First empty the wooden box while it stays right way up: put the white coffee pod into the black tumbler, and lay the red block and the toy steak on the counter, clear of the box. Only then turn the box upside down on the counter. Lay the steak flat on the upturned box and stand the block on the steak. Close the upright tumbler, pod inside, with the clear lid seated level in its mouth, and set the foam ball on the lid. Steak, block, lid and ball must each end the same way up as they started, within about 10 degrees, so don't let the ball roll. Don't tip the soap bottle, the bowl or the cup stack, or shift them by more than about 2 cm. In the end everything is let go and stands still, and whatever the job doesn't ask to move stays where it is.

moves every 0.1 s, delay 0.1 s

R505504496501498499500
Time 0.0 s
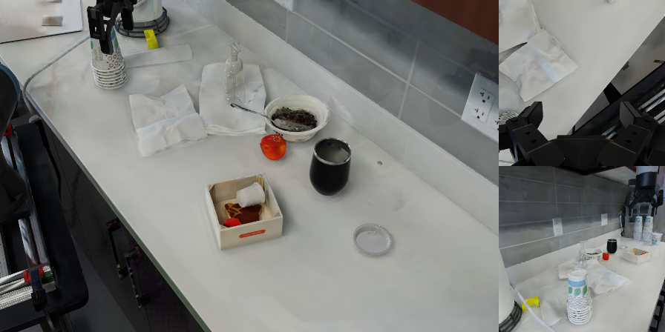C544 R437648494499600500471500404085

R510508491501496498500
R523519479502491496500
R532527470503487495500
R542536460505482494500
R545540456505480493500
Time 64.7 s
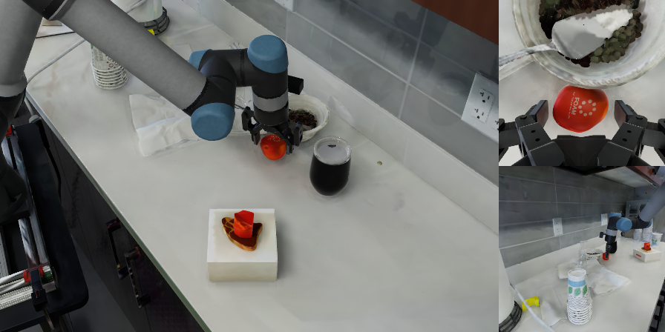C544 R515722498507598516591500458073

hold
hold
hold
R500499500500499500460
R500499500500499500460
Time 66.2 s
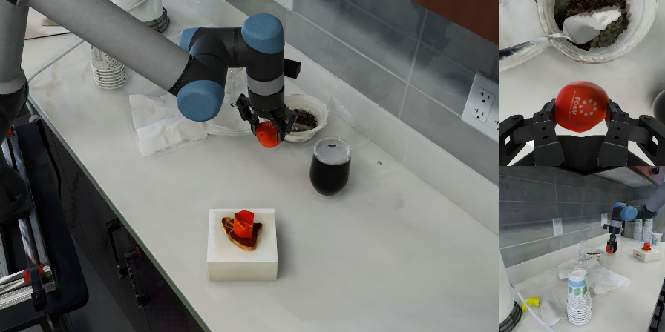C544 R511705492506599516591501459048

R505455491
R511463491
R527478485
R538487479
R553496472
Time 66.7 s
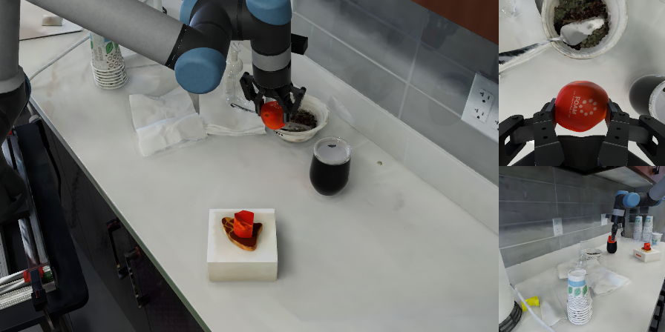C544 R518689486506599516591501459048

R559498469
R558499469
R552499472
R536499480
R524500486
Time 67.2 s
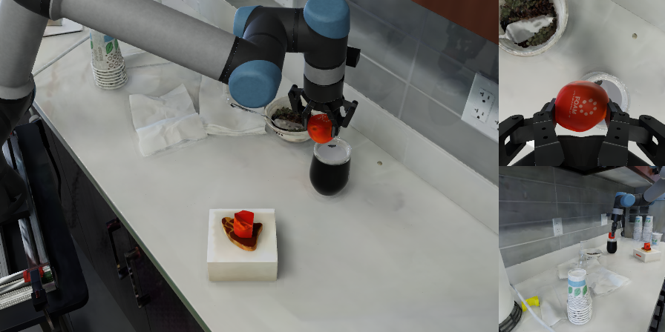C544 R541688474507599516591500459048

R510500493
R505500495
R501500497
R501500498
R501500498
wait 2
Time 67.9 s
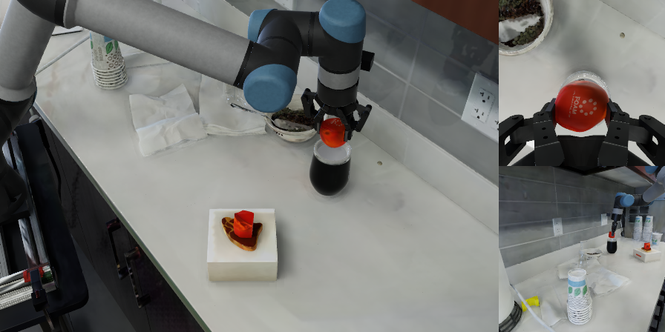C544 R544688472507598516591500459048

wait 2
R501506498
R502511497
R501515497
R500515499
R499513500
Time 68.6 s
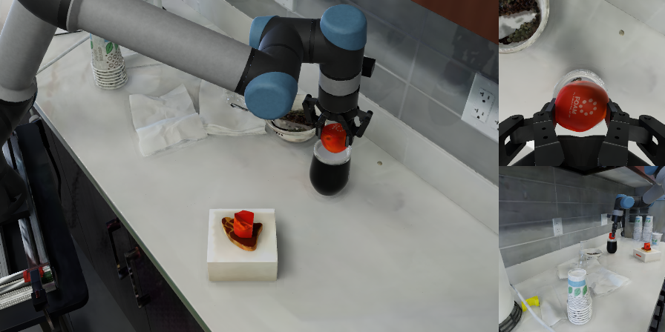C544 R544691471507598516591500459048

R499511500
R499506500
R499504500
R499502500
R499502500
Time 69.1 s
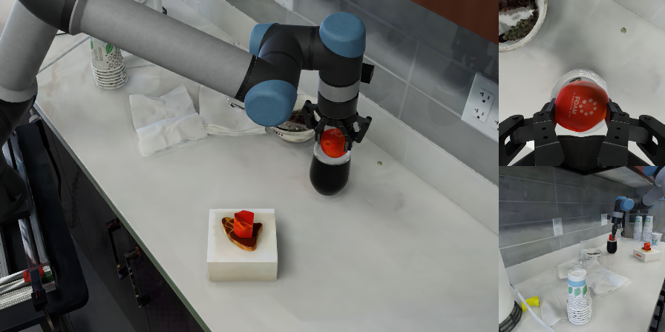C544 R544694471507598516591500459048

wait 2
R499501500
R500502500
R500502500500500500529
R500501500500500500529
R500500500500500500529
R500499500500500500522
R500494500500500500510
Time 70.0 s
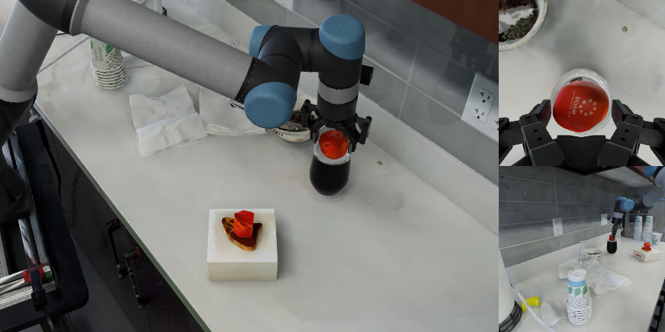C544 R544695471507598516591501459077

R499488499
R499474497
R499462496
R494460495
R488466496
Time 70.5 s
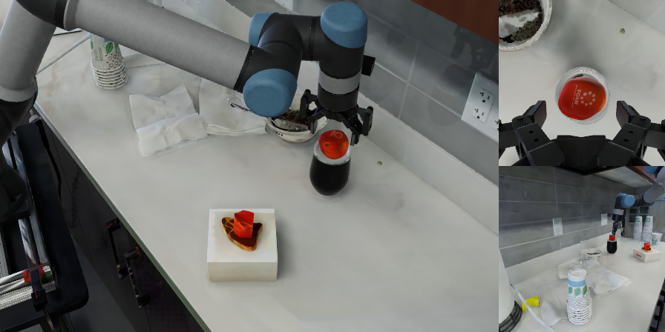C544 R543687470506599516591501459077

R476477496
R468483497
R470490498
R479492499
R490495499
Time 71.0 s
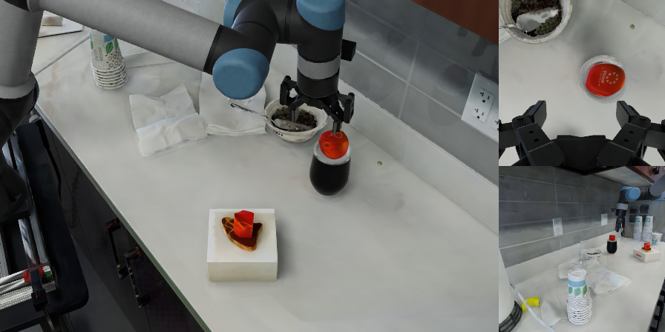C544 R532680469506598516591501459077

R495496499
R500496500
R500497500
R500497500
R500498500
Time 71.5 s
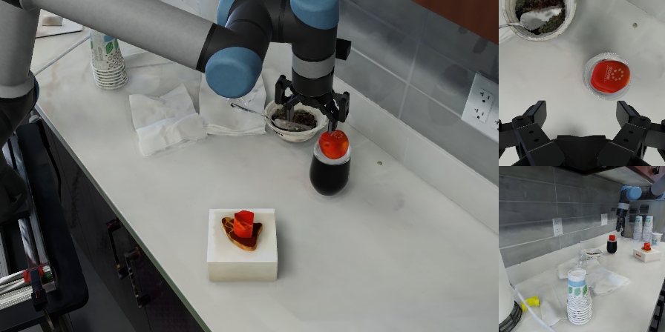C544 R531679469506598516591501459077

hold
hold
hold
hold
hold
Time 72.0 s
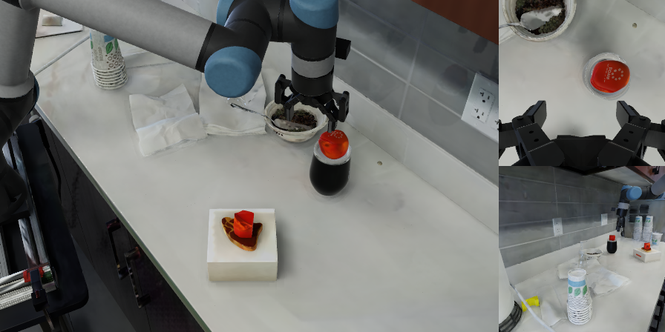C544 R531679469507598516591501459077

hold
hold
hold
hold
hold
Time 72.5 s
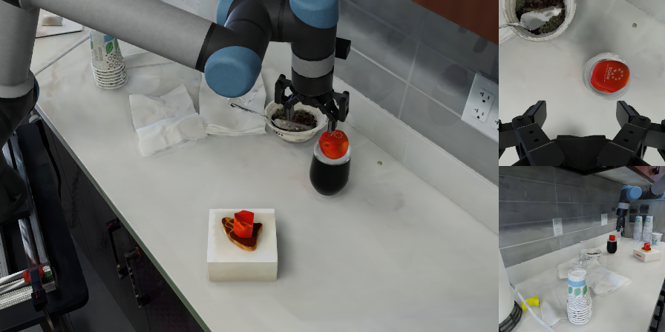C544 R531679469507598516591501459077

hold
hold
hold
hold
hold
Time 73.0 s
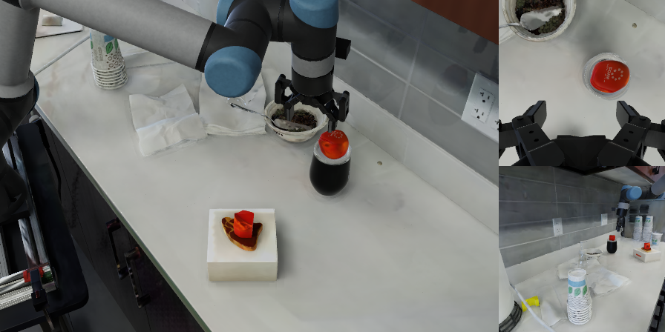C544 R531679469507598516591501459077

done
